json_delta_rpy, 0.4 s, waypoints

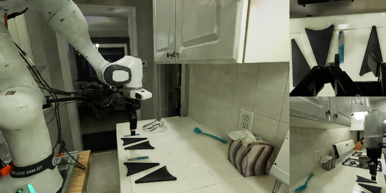R 363 109 147, -6 1 -100, 8 100 1, 53. Camera 282 -526 462, 22 95 -23, 97 -24 -4

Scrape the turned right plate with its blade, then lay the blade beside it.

{"arm": {"position": {"x": -17.6, "y": 18.8, "z": 99.2}, "rotation": {"roll": -0.8, "pitch": -3.4, "yaw": 3.1}, "grip": 1.00}}
